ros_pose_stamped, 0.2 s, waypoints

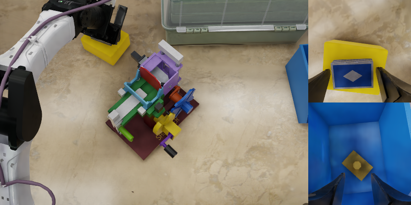R 330 -444 76, 79 -3 -61, -5 -100 -1, 46. L 531 151 73, 53 -23 -82, -40 -92 0, 82. Camera 1 1 849, 38 1 -93, 0 -100 -1
right_pose: {position: {x: 0.3298, y: -0.4439, z: 0.0756}, orientation: {x: 0.898, y: -0.024, z: 0.440, w: 0.006}}
right_gripper: {position: 0.0459}
left_pose: {position: {x: 0.5315, y: 0.1508, z: 0.0728}, orientation: {x: 0.933, y: -0.194, z: 0.298, w: 0.060}}
left_gripper: {position: 0.0817}

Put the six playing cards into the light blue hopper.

right_pose: {position: {x: 0.3298, y: -0.4440, z: 0.0756}, orientation: {x: 0.898, y: -0.023, z: 0.440, w: 0.006}}
right_gripper: {position: 0.0458}
left_pose: {position: {x: 0.5319, y: 0.1520, z: 0.0691}, orientation: {x: 0.934, y: -0.191, z: 0.297, w: 0.058}}
left_gripper: {position: 0.0822}
